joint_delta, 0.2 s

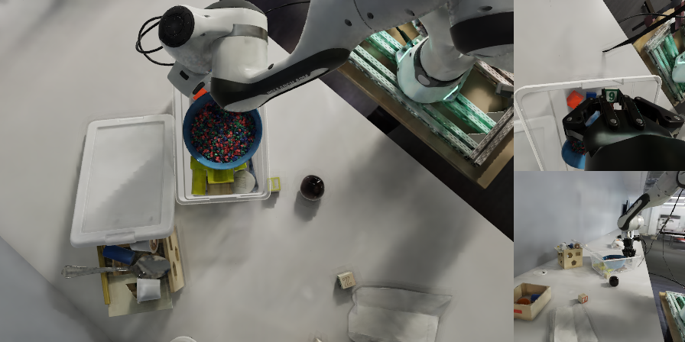R joints 9 11 -52 -126 8 120 -91, 354 -323 64, -20 13 -97, -68 70 23, 30. Camera 592 -45 1204, -10 -8 -99, -67 74 0

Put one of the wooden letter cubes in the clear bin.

R491521509475520549481470
